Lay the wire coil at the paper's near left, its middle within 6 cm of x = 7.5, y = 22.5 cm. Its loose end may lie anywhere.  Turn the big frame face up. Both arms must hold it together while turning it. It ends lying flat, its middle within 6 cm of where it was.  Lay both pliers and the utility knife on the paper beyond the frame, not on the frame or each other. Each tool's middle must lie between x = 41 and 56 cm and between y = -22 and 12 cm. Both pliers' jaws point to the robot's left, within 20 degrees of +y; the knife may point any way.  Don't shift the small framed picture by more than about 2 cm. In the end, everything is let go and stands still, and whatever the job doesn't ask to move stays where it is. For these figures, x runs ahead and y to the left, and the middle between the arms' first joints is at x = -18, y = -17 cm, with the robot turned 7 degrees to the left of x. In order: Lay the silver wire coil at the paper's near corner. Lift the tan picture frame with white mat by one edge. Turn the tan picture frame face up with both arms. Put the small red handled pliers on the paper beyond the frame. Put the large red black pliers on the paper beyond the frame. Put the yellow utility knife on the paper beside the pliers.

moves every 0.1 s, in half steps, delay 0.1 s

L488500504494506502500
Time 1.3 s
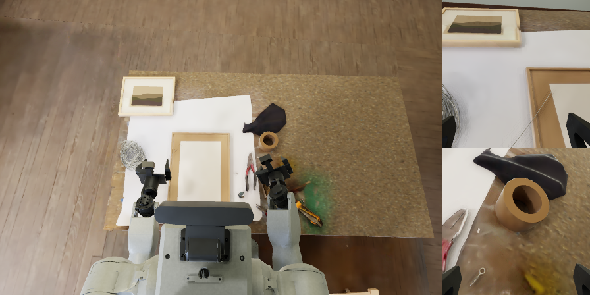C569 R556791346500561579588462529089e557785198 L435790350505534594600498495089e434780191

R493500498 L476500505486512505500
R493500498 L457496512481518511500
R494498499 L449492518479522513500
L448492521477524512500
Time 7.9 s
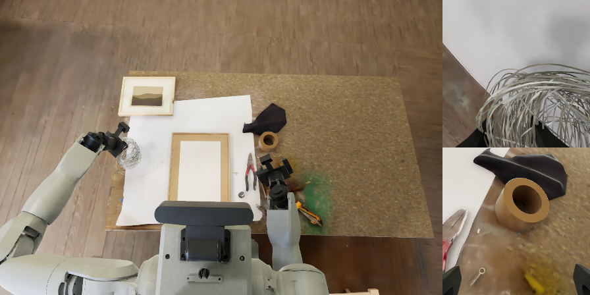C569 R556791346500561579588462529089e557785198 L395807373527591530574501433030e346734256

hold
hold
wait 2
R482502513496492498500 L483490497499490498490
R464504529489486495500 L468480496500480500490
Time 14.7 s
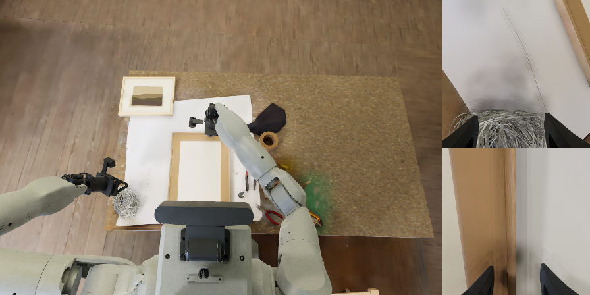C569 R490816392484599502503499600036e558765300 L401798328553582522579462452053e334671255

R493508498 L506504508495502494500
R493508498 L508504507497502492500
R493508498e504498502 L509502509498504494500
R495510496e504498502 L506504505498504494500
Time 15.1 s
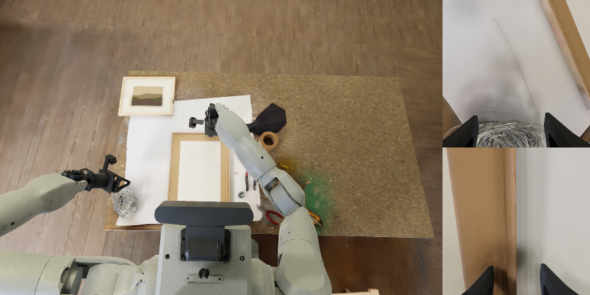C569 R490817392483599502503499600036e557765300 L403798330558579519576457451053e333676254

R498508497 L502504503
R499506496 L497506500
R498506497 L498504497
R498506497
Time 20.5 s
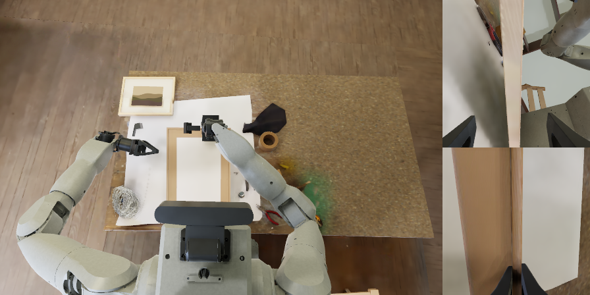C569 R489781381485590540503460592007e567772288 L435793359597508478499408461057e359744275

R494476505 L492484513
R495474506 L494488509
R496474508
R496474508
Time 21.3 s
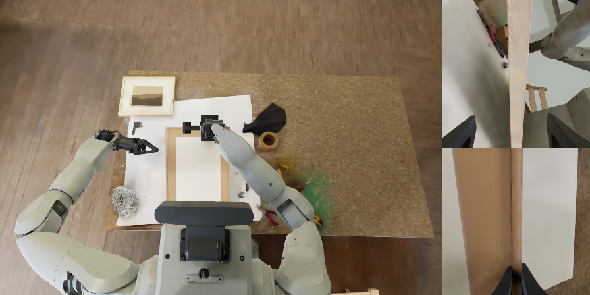C569 R488779381484590541502458591007e566773287 L434791361597509479500409460057e358743276

R500496503
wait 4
L525500494
L549500486
L542498487
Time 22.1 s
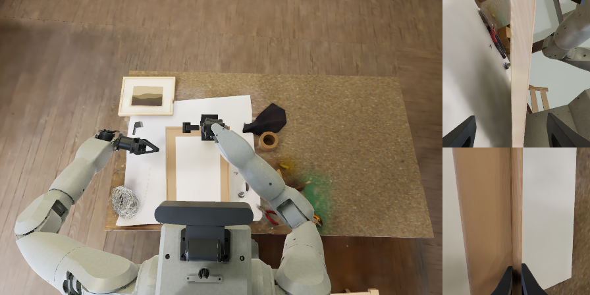C569 R488779381484590542501458591007e566773287 L436791361597510480501409459057e358743275

L538504484
L538508487500500500500e501498504
L541504485e499496506
L532498489
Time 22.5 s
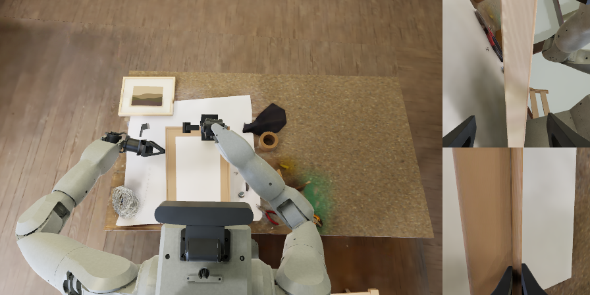C569 R488779381484590542501458591007e566773287 L444792358597509480500409459057e359744275

L523490501
L520492500
L519498496
L518500494
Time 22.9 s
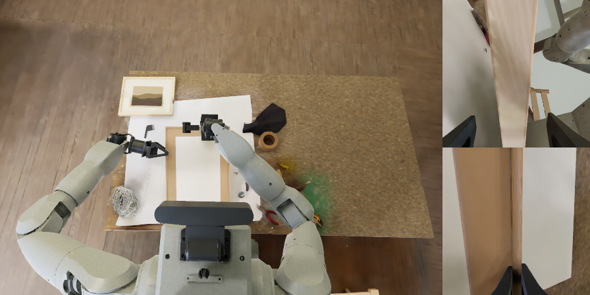C569 R488779381484590542501458591007e566773287 L448791357597510479500409458057e359744275

L519500496e500494510
L521500495502502499500e500492510
L516500495
L509492506503500500460
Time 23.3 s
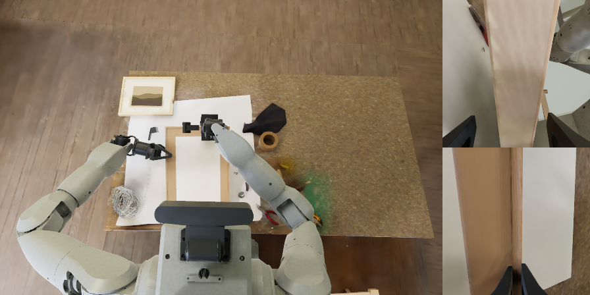C569 R488779381484590542501458591007e566773287 L451793355597509479499409459057e359743276

L505494504500500500460
L503498500500500500460
L503500500500500500477
L503500498500500500485
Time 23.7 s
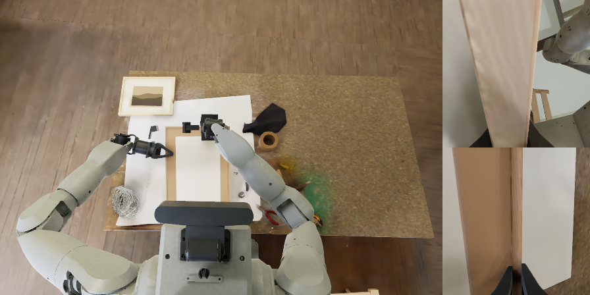C569 R488779382484589542501458591007e566773288 L452792356597509479500409458017e359743276

L503500498500500500485
L502502499500500500485
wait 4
R500502500500500500524
R500500500500500500524
R500502497498500501518
R500510490
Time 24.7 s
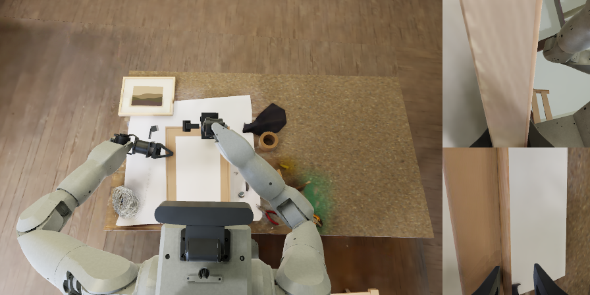C569 R488777383484588544502455589027e566773288 L452792356597510479500409458017e359743276

R501512492
R500510493
R501508494
R511494492499496508500
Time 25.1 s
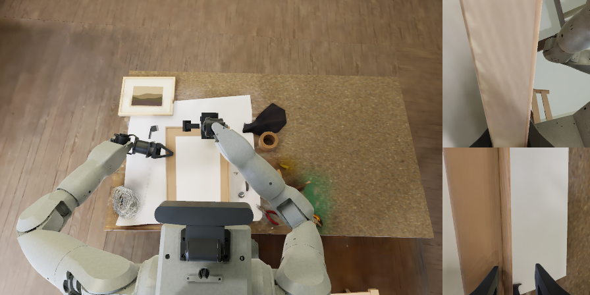C569 R488777383484589543502456590028e566773287 L452792356597510479500409458017e359743276

R523480488500492517500
R540472483497492527500
R552476479492490530500
R552490479488494531507
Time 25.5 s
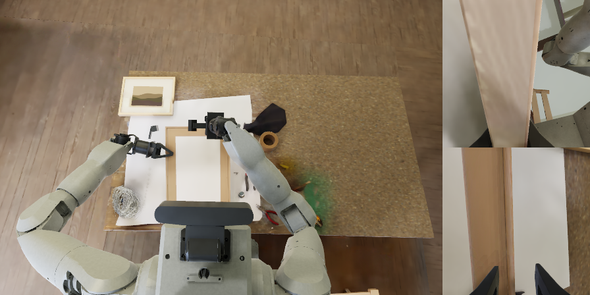C569 R492772380467586540504459591028e568775283 L452792356597510479500409458017e359743276

R549502479482498530507
R542510479477500529508
R540512480474502526505
R542510487474502526508e527500483
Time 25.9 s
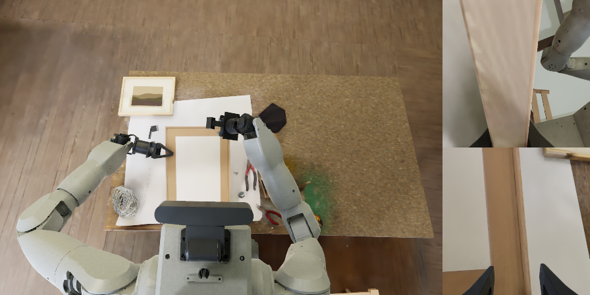C569 R501771376448581528510473596037e571778275 L452792356597510479500409458017e359743276

R539508486476502528506e535496484
R549510489476504525508
R553510491474504526506
R544512485473502527508e533496481
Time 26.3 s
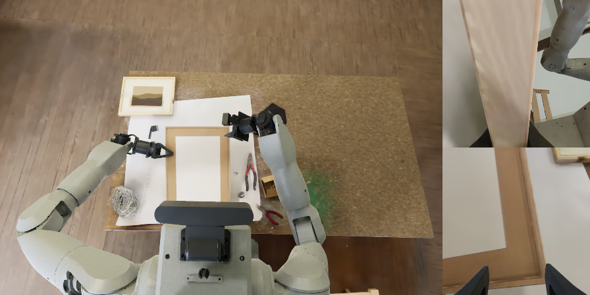C569 R509771374432572516515492599045e576778272 L452792356597510479500409458017e359743276

R538510484476502528506e541492482
R548512487475504523507
R550512491472506523505
R533516491471504524506e533492491
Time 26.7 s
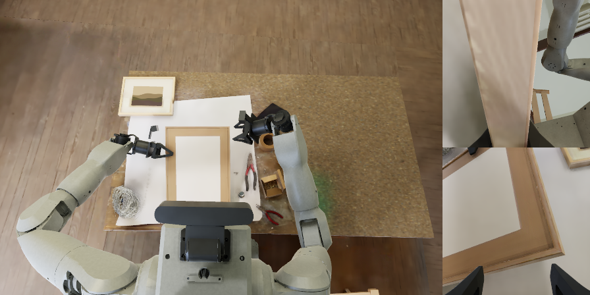C569 R517772371419559505515513598054e581778269 L452792356597510479500409458017e359743276

R524514492469504522500e540486493
R526520496467504516500
R527516503469506515500
R508514501467506516500e522488506
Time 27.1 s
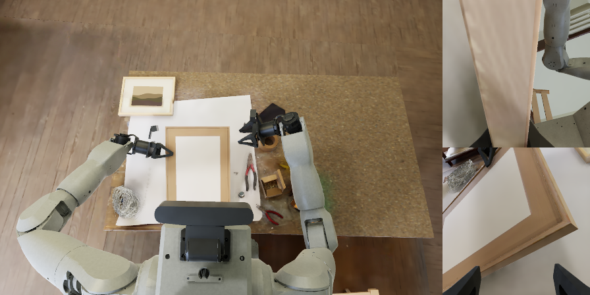C569 R522776368411545495514537592057e585777267 L452792356597510479500409458017e359743276

R501514502466506515500e530484510
R504520502465504510500
R513516511465506510500
R504514509465506513500e515488514
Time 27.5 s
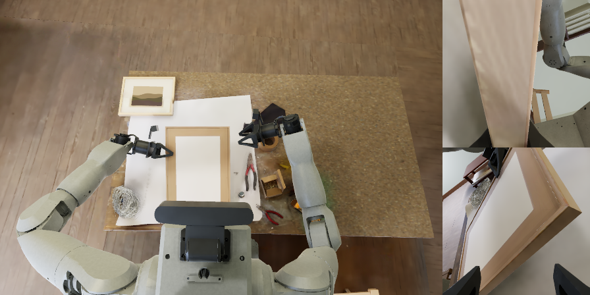C569 R522779368406533488511560579057e587775268 L452792356597510479500409458017e359743276

R499514506465504513500e519486513
R502520503465504510500
R509514509465506510500
R500516507465506510500e589436527
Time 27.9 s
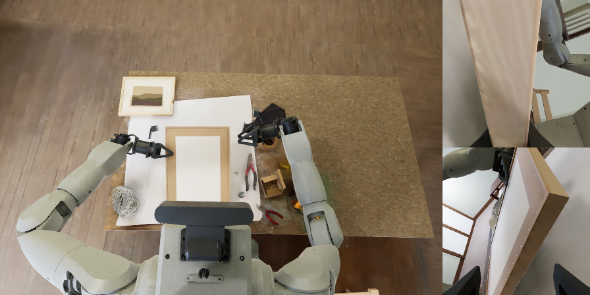C569 R520782368403519484505579561057e590773270 L452792356597510479500409458017e359743276

R506518505464504509500e600422536
R500510510472506506500e567442530
R494508512483506500500e538462522
R485500506494502499500
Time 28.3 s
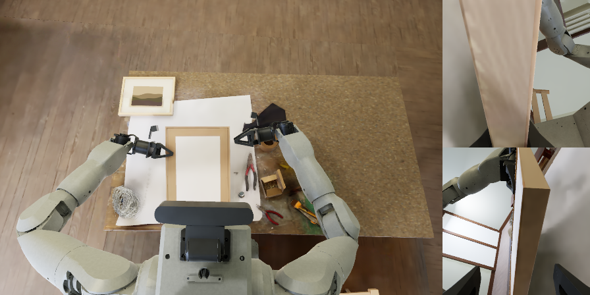C569 R517786368402510484502590544057e601765274 L452792356597510479500409458017e359743276

R480496503
R474500499
R475500496e514484512
R480500497e523476515
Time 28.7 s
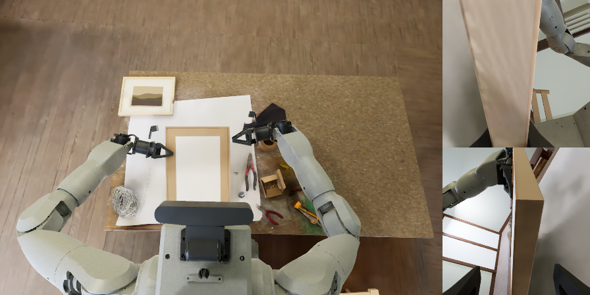C569 R513786368402509485502590543057e602763276 L452792356597510479500409458017e359743276

R489500498
R501486512
R495494506e517480513
R490500500e519474516
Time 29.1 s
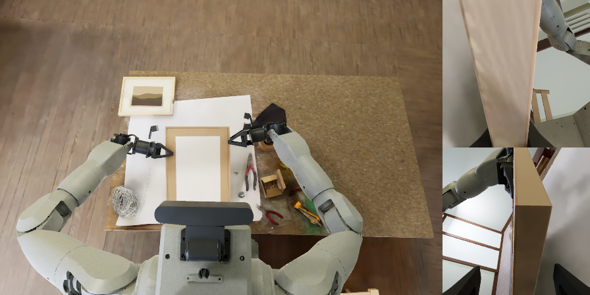C569 R509786367402509484501591542057e603761278 L452792356597510479500409458017e359743276

R500498503502500499460
R508490511503502500460
R507492510502502499460
R502496503500502500476
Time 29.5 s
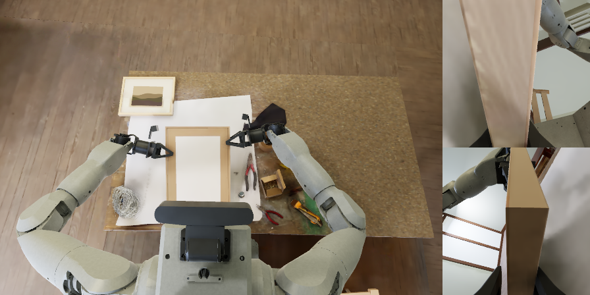C569 R508787366402509484502591542021e605759279 L452791356597509479499409458017e359743276

R502494503501500502483
R502494503501500502483
R502494503501500502483
R502494503
R502494503
R502496503
R502496503
R501496502
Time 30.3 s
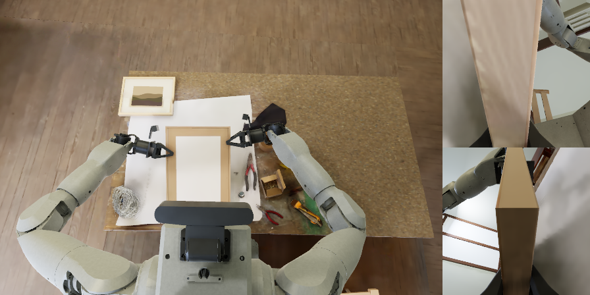C569 R508787366402509484502591541018e605759279 L452791356597509479499410457017e359743276

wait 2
R500492500503500500490 L500496500
R500486500504500499490 L500490500503500500490
R499470498509500499490 L500478497510500500490
R498458497514500499490e535466507 L499466496513500501490
R497442492520500500490e544456505 L496452495517500500490
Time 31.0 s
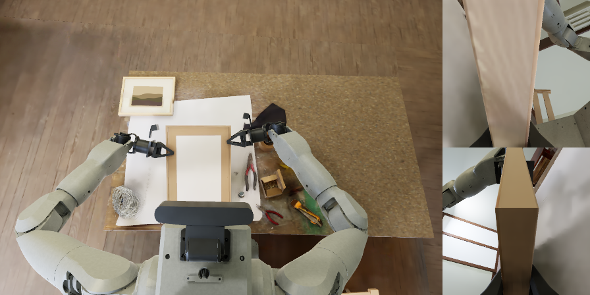C569 R509784366402510484502589545018e607757279 L453788356597510479499411454017e358742276

R500426493522500499490 L497442492520500500490
R496410488526500498490 L497426490526502498490
R494406482527500500490 L495416486529502499490
R497404475531500502490e543458491 L494416482532502499490
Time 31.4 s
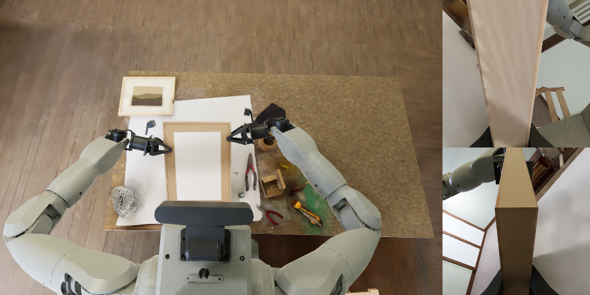C569 R508770365402514487503580560017e615750279 L452777356597513482500421439017e353736273

R496404471536498501490e545454490 L495414479536502498490
R498412470534498500490 L496426478535502497490
R496420468534500500490 L496436478535502497490
R496436464536500501490 L494446475536502498490
